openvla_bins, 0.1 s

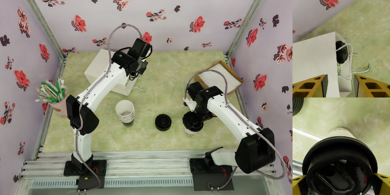R 241 122 902, 2 53 85, 90 -37 21, 74. L -41 -171 907, 6 -23 97, 85 52 7, 32. Camera 965, 0 -51 -86

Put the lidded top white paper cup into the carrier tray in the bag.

126 121 124 133 123 126 192 128 128 128 128 128 128 88
